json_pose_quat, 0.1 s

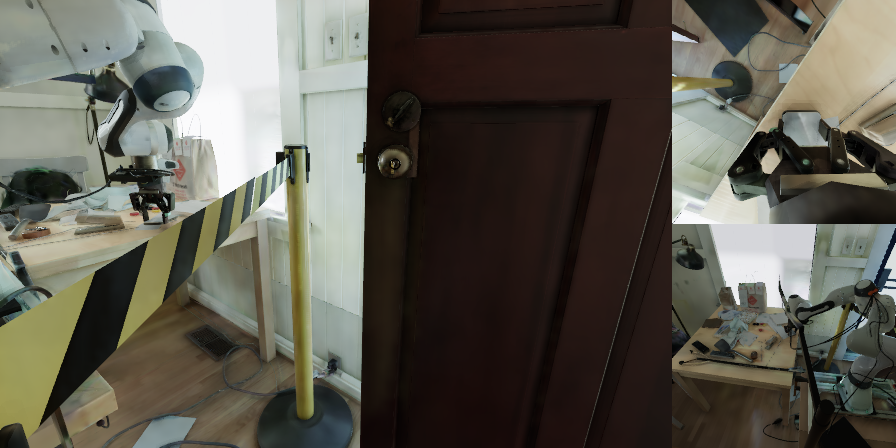R 474 395 32, -2 0 -100, -54 84 1, 63. Camera -12 -705 325, 77 57 -28, 59 -81 -1
{"arm": {"position": [0.474, 0.395, 0.032], "rotation": [0.008, 0.281, -0.960, -0.003], "gripper": 0.063}}

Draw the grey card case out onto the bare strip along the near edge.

{"arm": {"position": [0.427, 0.389, 0.040], "rotation": [-0.001, 0.234, -0.972, -0.002], "gripper": 0.023}}
